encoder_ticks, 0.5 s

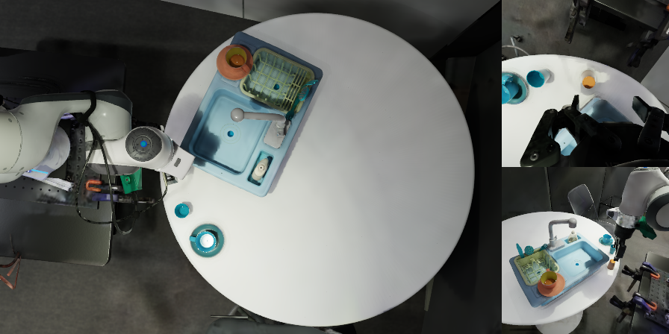R joints 34 -13 -40 -162 -13 151 -13, 364 -14 127, -1 2 -100, -34 94 3, 84. Camera 591 -130 1516, 0 7 -100, 100 7 0
2431,1902,1596,210,1896,3763,1905,84

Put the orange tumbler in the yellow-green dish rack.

2433,1950,1564,207,1896,3817,1818,84
